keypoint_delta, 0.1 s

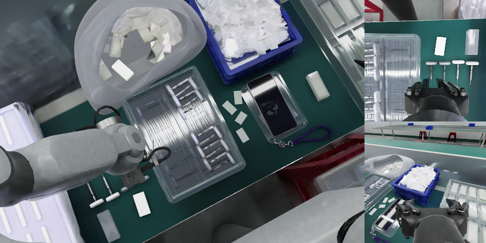R 428 928 371, -64 57 51, 62 0 78, 89. L -127 1081 115, 1 100 -2, -89 0 -46, 23. Camera 1144, 0 98 20, 100 0 0

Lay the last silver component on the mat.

L482466536481500495515499514
